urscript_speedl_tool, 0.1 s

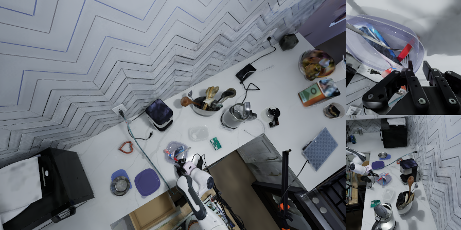R 29 1299 34, -54 78 33, -17 28 -95, 26. Camera 1348, 0 95 30, 100 0 0

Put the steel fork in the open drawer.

speedl(in_tool([-0.001, 0.004, -0.059, 0.00, 0.00, 0.00]), a=5)
rq_move(179)
